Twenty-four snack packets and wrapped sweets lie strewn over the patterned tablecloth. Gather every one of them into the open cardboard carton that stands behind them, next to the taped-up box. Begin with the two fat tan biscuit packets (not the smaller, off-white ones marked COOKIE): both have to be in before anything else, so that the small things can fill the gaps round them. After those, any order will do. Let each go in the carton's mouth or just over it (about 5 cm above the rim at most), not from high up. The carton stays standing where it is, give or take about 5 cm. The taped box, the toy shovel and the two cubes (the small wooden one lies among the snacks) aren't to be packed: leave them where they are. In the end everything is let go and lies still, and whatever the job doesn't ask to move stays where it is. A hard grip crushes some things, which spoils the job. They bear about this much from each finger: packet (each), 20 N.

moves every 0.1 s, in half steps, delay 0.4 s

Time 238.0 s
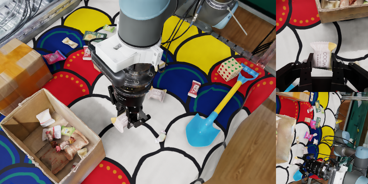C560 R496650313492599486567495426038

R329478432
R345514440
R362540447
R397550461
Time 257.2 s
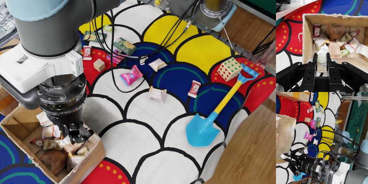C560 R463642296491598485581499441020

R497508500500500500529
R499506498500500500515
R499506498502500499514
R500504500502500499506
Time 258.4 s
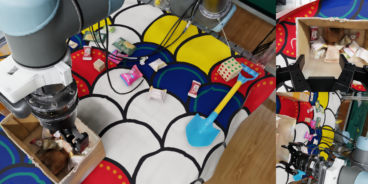C560 R461645295492599486581498441074

R505484511500502500500
R512468523502504499500
R530456558503510498500
R545446588504514495500
R566460628505518494500
R582480658507520492500
R593510677507522492500
R597534687507522492500
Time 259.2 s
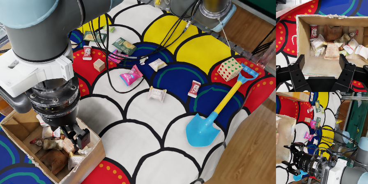C560 R463641299492599487579498439074

R598558688507524492500
R597574687507524492500
R597586687508524494500
R598592684508522494500
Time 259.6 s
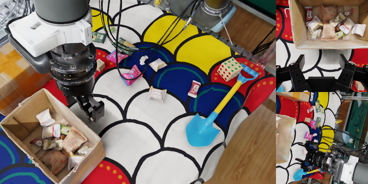C560 R474640321495599490573497432074

R596598682508522494500
R596602682508522494500
R585604663508522494500
R576604645508522494500
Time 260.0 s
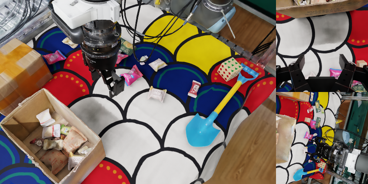C560 R484648340497600494567498425074

R558594609506520495500
R544584580506516495500
R527560550503512498500
R516538528502506499500
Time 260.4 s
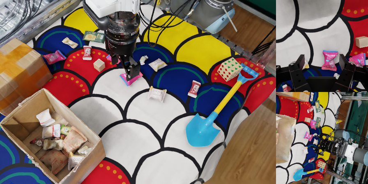C560 R495660361499600497560499420074

R508522514
R503510508
R502506503
hold
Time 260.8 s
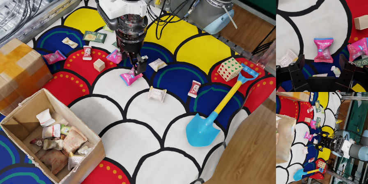C560 R500669370500600500554500416074

hold
hold
hold
hold
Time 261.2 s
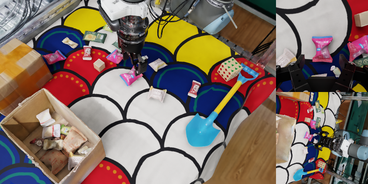C560 R501670371500600500554500416074

hold
R500518500
R500536500
R500560500
R500580500
R500582500
R500578500
